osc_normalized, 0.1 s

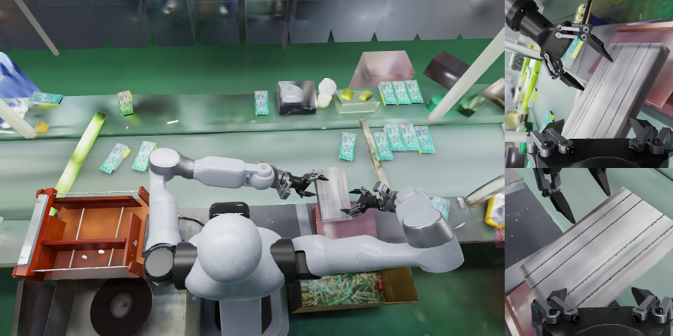R 274 -461 126, 36 44 -82, 82 -57 6, 90. L 325 -360 165, 2 -88 -48, -34 45 -83, 90. Camera -157 -35 1247, 48 -3 -88, -5 -100 1

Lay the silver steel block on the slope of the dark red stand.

[-0.040, -0.022, -0.019, 0.000, -0.022, -0.001, -1.00, -0.041, -0.022, -0.014, -0.001, -0.021, 0.000, -1.00]
